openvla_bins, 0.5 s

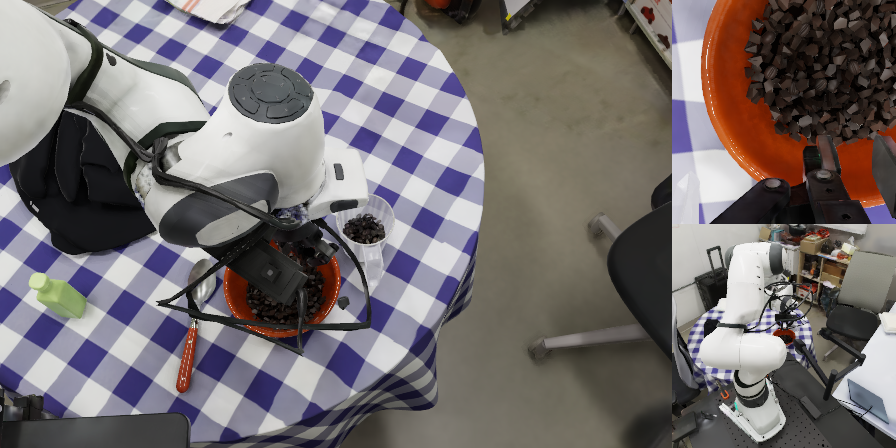R -55 39 785, 0 44 90, -81 -52 25, 24. Camera 822, 0 -44 -90

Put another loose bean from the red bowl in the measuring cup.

111 148 144 128 140 152 68
